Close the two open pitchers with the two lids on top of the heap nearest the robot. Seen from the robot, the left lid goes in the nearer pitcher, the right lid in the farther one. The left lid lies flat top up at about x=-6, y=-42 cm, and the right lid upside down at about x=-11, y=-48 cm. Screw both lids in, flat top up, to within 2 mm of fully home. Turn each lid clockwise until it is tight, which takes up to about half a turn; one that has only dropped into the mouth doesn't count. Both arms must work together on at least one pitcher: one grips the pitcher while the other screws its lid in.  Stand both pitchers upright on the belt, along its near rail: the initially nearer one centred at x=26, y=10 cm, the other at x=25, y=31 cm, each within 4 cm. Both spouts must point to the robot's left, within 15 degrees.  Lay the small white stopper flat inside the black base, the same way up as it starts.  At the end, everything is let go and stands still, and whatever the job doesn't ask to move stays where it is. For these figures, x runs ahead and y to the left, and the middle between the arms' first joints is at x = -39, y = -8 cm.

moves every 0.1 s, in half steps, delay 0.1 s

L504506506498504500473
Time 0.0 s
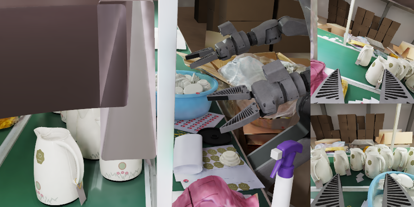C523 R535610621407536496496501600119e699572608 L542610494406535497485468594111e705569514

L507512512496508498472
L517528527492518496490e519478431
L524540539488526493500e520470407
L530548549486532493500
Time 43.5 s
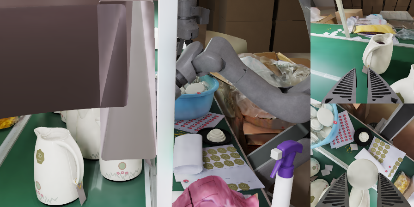C523 R529605568501600499562499421084e567478618 L468631492429565473468505595031e600605491

L478506509506494496500
L478502501504492498500
L482500499504492500500e482494535
L486500499502494500500e486496535
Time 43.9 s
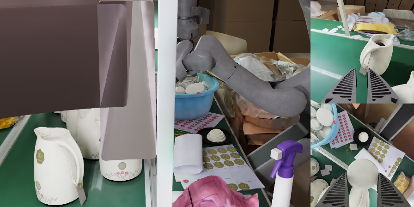C523 R529605568501600499562498421084e567478618 L464633492431567471463502593031e595604497

L487502511504498498500
L490502506502498498500
L490500502502496498500
L488500499
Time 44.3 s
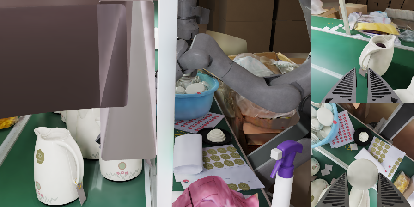C523 R529605568501600499562499421084e567478618 L462634493433569472462501592031e593603501

L490498498500496500500
L496498496e497500518
Le499500516
L500498506
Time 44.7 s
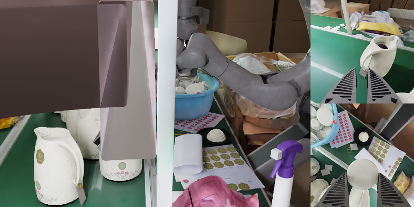C523 R529605568501600499562499421084e567478618 L461634493434569470460501592031e592602503

hold
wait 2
L496500500502496500500
L494504498502494498500
L486514493504484494500
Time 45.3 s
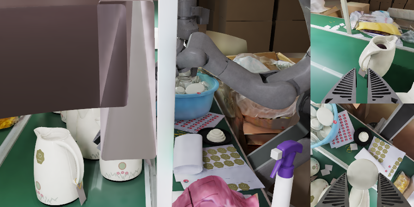C523 R529605568501600499562499421084e567478618 L460635492436570469456500590031e589600506

L478520491504476492500
L472520501506472492500
L470520501508470490500e442448549
L468520501508474492500e442444539
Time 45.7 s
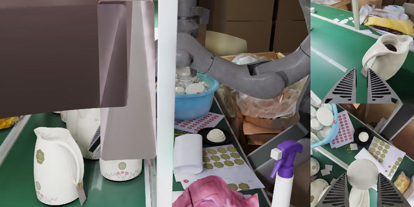C523 R529605568501600499562499421084e567478618 L457641489448575460440501580031e582595511

L464516508508478494500
L468520497506484494500
L470520491502488496500
L475524483500492500500
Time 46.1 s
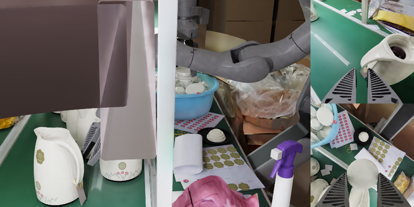C523 R529605568501600499562499421084e567478618 L451646489456579458431500572031e573586513

L477524481
L485522481
L491514484
L494506492500498500469
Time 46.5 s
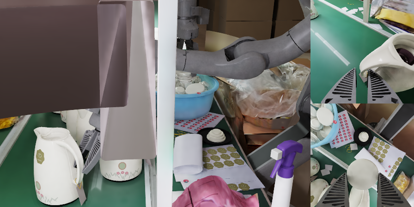C523 R529605568501600499562499421084e567478618 L448651486456579457430500572022e569582510

L498502496500498500469
L498498496500500500489
L498498498500500500489
L498498498500500500489
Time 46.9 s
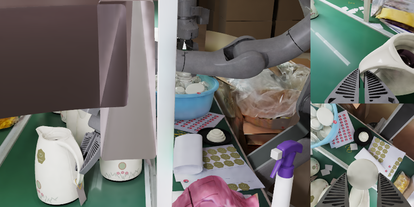C523 R529605568501600499562499421084e567478618 L448651485457579457430501571012e569581509

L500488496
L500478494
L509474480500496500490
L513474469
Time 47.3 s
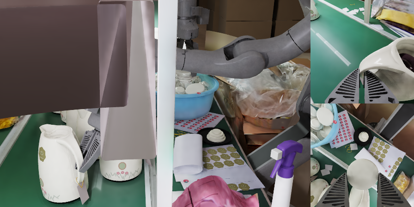C523 R529605568501600499562499421084e567478618 L449648483458579456429501571011e569582509

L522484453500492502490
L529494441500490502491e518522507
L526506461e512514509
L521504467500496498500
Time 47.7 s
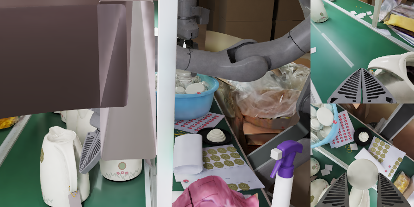C523 R529605568501600499562499421084e567478618 L453645473459579454425500566000e572585509

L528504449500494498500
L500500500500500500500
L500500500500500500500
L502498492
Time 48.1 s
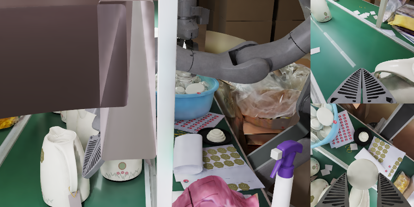C523 R529605568501600499562499421084e567478618 L455644469460579453424500565000e572586509

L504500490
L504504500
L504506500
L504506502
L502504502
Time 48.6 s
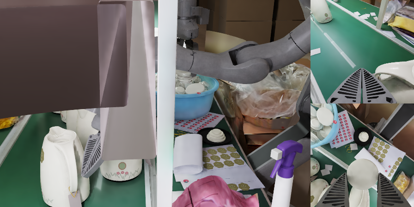C523 R529605568501600499562499421084e567478618 L455644468460578453424500565000e572586509

hold
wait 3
L502498506498504502530
L504496510498508504530
L507490526494518508519
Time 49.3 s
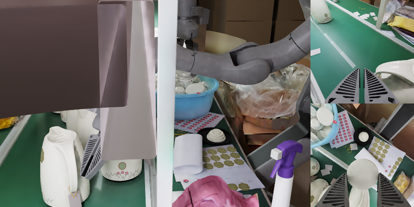C523 R529605568501600499562499421084e567478618 L455643470456577454427499568028e576590510

L508484538489528512500
L514490537490528510500
L519496523492520508500
L513494519494516506500
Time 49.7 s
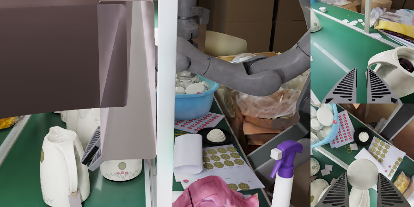C523 R529605568501600499562499421084e567478618 L457640477444571457439499579029e584597510

L507496514496512504500
L505496512496510504500
L503494514496510504500
L503494512496510504500
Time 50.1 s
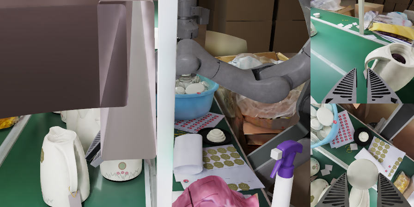C523 R529605568501600499562499421084e567478618 L458639479439568460445500584029e589601508

L501494512498508504500
L502496510498508504500
L501494512498508504500
L504496510498506502500
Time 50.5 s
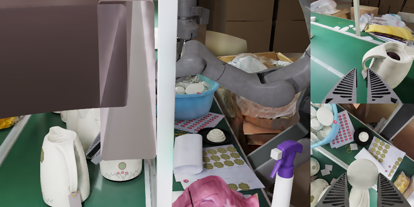C523 R529605568501600499562499421084e567478618 L458638481435565462450501587029e592603506

L502498508
L498498506e504502490
L498496506e502502490
hold
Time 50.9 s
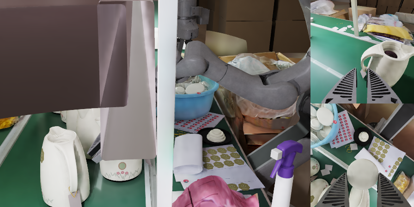C523 R529605568501600499562499421084e567478618 L459638482434566463451501587029e593603505

L498496502
L498496502
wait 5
L482516491
L467532481
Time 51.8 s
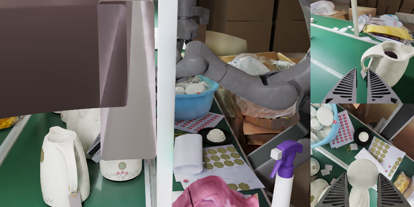C523 R529605568501600499562499421084e567478618 L457639482434565463452501587029e592602503

L459536474498502500500
L463532472
L469526475
L481514485
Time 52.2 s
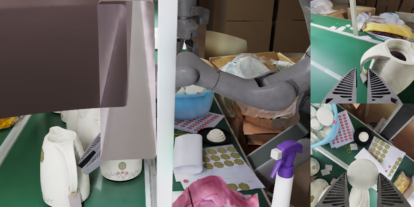C523 R529605568501600499562499421084e567478618 L450646478434565463452501588029e589600499

L485510487
L483512487
L485512487
L486508489
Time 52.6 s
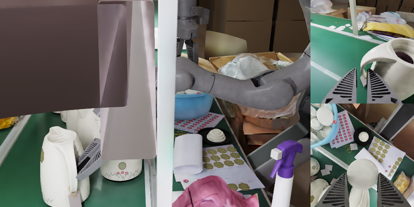C523 R529605568501600499562499421084e567478618 L447649476434565463452501588029e587599497

L488508491
L492504494
L494504494
L492504494
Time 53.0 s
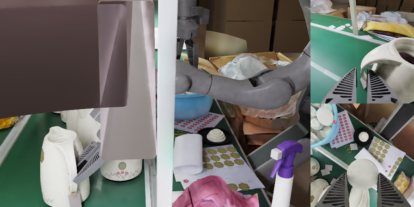C523 R529605568501600499562499421084e567478618 L446650475434565463452501588029e585598496

L490506494
L492504494e495494486
L494502496e499496488
L498500492
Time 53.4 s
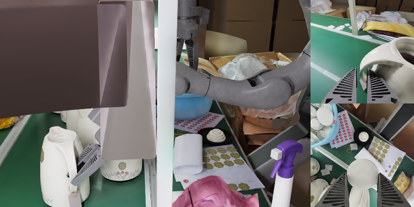C523 R529605568501600499562499421084e567478618 L444651474433565463453501588029e584597495

hold
hold
L498498498500500500494
L498498496500500500494
L496498496
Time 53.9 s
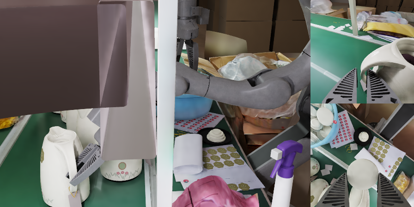C523 R529605568501600499562499421084e567478618 L444651474433565463452501588023e584596494

L496498498
L498498500502500500478
L500500500502500500478
L500502498500500500489
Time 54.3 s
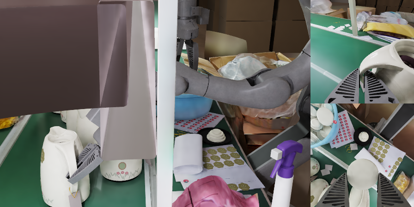C523 R529605568501600499562499421084e567478618 L443650474433565463453501588012e584596494

L500500498500500500489
L500500498500500500489
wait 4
L502492496
L504482496500498500490
L507476488500494500490
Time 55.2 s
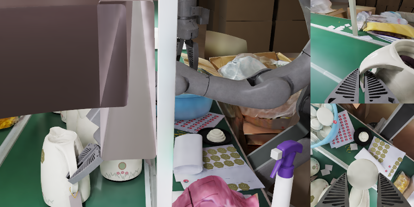C523 R529605568501600499562499421084e567478618 L445649472434565462451501587012e584596495

L511474486500490502490
L515476479500486502490
L521482475502484502490
L530488463500480502490
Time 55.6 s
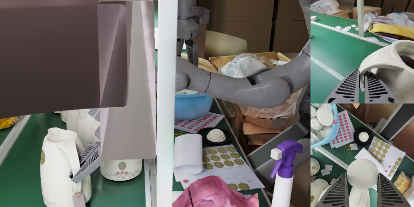C523 R529605568501600499562499421084e567478618 L448646467438565457444501583012e584597497

L534492459500476502490
L536492454500474502490
L534490453500474502490
L532492455500476502490
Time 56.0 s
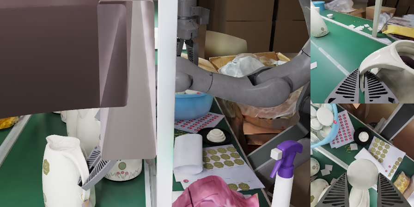C523 R529605568501600499562499421084e567478618 L457646457447566446430502571012e586598500

L528492463500480504490e501502528
L515492477500486504490e499500528
L509496488502490504490
L507498486500490502490
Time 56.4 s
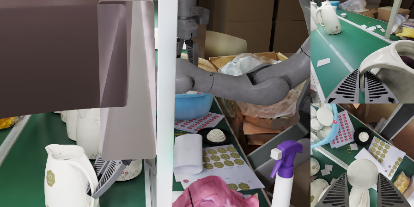C523 R529605568501600499562499421084e567478618 L463647450454566440422501562012e586599504

L509498482498490502490
L502500492500494502490
L502504494
L500504494500496502490
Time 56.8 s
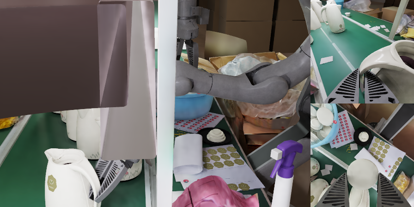C523 R529605568501600499562499421084e567478618 L464649448456566439419501559012e586599505

L498504496e499498512
L496504498e499500512
L496504504
L496504504
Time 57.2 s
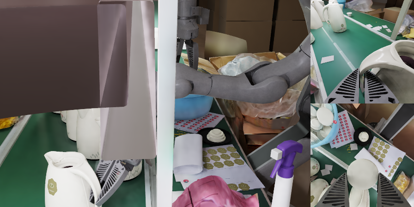C523 R529605568501600499562499421084e567478618 L464650447457565438418501558012e586599505

L496502506
L498502506500502500522
L500502504500502500522
L500500502500502500518
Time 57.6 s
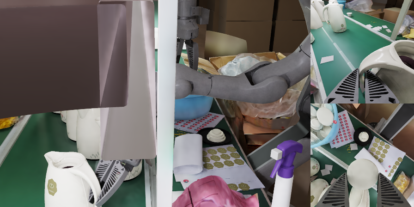C523 R529605568501600499562499421084e567478618 L464650447456565438418500558029e586599506

L502500502
L502500502
hold
hold
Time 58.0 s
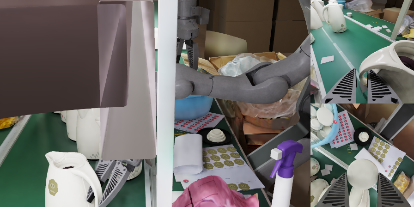C523 R529605568501600499562499421084e567478618 L465650447456565438419501558032e587599505

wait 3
L500500502500504500500
L500500502500510500500
L500500500500520500500
L502500500500530500500
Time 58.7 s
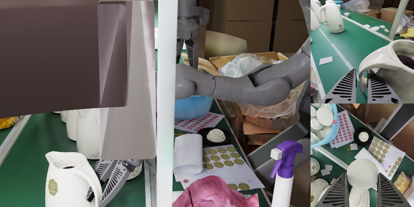C523 R529605568501600499562499421084e567478618 L464649448449565443425500567032e591602501

L504500498500534500500
L506500496498536498500
L506500496498538498500
L506500494498538498500
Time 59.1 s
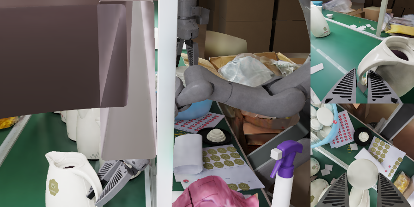C523 R529605568501600499562499421084e567478618 L463649449437565457443500582032e598604492

L508498492498536500500
L508498492498536500500
L508498492498538498500
L508498490496538498500
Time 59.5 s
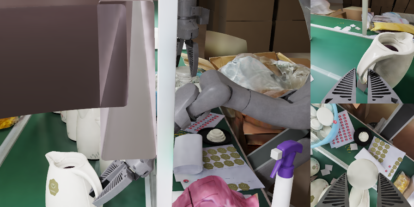C523 R529605568501600499562499421084e567478618 L463648450428565476468499595032e606602475

L507496488496536500500
L507498488496536500500
L505496488498536500500e522436415
L505496488498536500500e513432423
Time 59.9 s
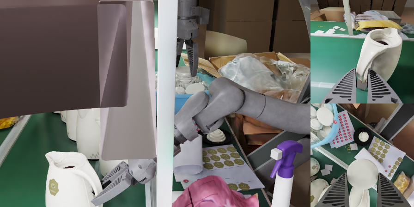C523 R529605568501600499562499421084e567478618 L464648451424565500499499600032e612593458

L512494503496526500500
L519496521496516500500
L524500547500510500518
L528502553500504500517
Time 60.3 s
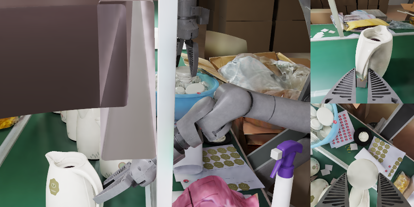C523 R529605568501600499562499421084e567478618 L467647455424565506509501600041e615588452

L528504555500502500508
L527504559
L523504559
L519502561
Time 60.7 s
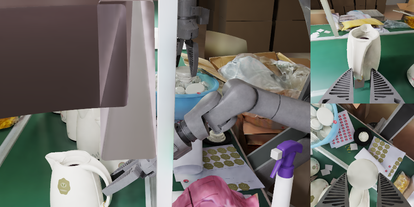C523 R529605568501600499562499421084e567478618 L472647466424564506509502600049e619593456

L513502563
L511502567
L505502564502504498500
L499502562502508498500
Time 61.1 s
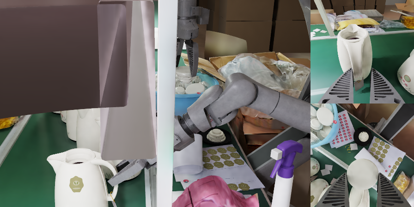C523 R529605568501600499562499421084e567478618 L474648476424565507510502599049e620596459

L496498538502506500500
L493496530502510500500
L490496536500514500500
L489494530500512502500
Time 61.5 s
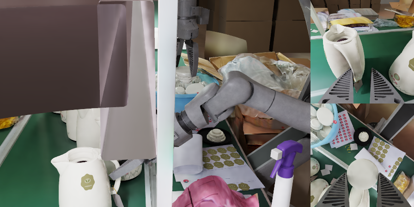C523 R529605568501600499562499421084e567478618 L473648485426565513518501598049e617595458

L491494520500510502500e493480480
L491496516500512502500e489474475
L490494508498512502500
L490494510500510500500
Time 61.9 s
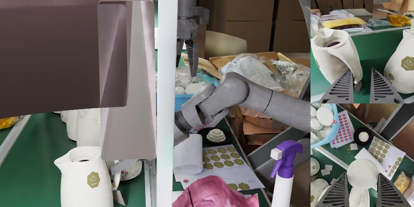C523 R529605568501600499562499421084e567478618 L472648488427565519526501597049e615591455

L492496510500510500500
L490494510500510502500
L492494506500508502500
L496494502500520502483
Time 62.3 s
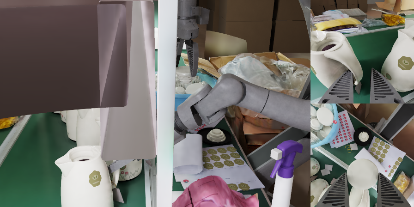C523 R529605568501600499562499421084e567478618 L471648491429565526534499594044e612586451

L498496502498532502483
L496494490496534502495
L497492488498534502500
L495490488498528502500
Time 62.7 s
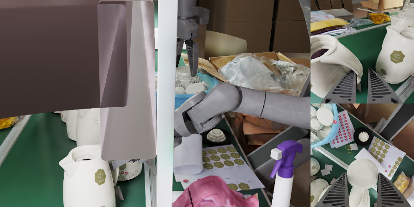C523 R529605568501600499562499421084e567478618 L472649493437565542554499584032e609579447

L493488488498524502500
L492490492498516502500
L490490490498508504500
L496496498
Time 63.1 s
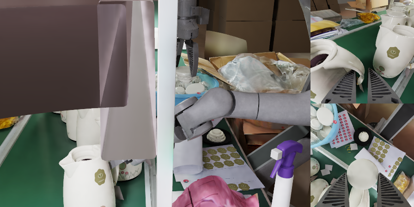C523 R529605568501600499562499421084e567478618 L471648492441565549564500577032e604574446

L500498498
hold
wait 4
L500504502500502500494
L502508504500504500494
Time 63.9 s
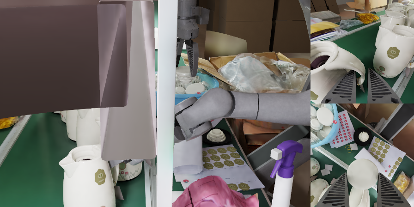C523 R529605568501600499562499421084e567478618 L471648491442565549565501576029e604574446

L502512504500504500500
L502510506500504500500
L500508504
L500508504500504500500
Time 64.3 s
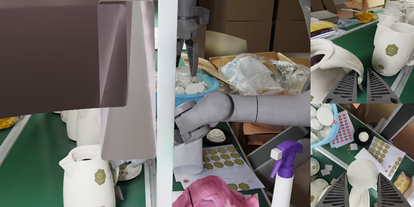C523 R529605568501600499562499421084e567478618 L472650492443565551567501574026e603574446

L502510504
L498504502500502500475
L500502502500502500475
L500500504502500500490
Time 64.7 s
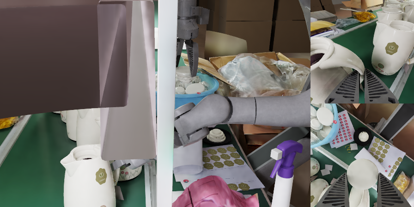C523 R529605568501600499562499421084e567478618 L472651492444565551568501573012e602574446

L500500504502500500490
L500498504502500500490
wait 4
L502486502
L502472498
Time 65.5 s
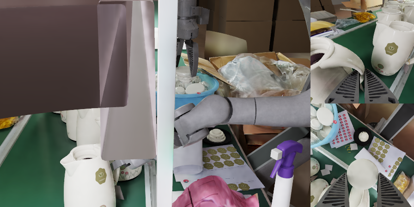C523 R529605568501600499562499421084e567478618 L473650494445565552569500573012e603573446

L502446494
L500426492
L500444492
L508446492
